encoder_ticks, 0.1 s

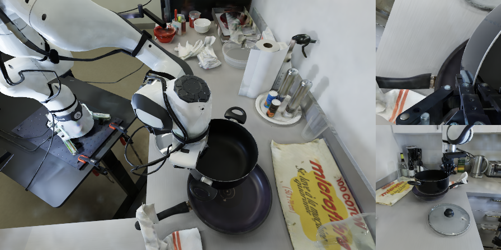R joints -13 18 11 -111 -5 128 35, 612 -23 183, -1 0 -100, 55 84 -1, 5. Camera 733 -277 778, -27 54 -80, 90 44 -1
1903,2250,2176,784,1986,3508,2441,5

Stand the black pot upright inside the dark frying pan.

1901,2342,2156,900,1981,3488,2455,0
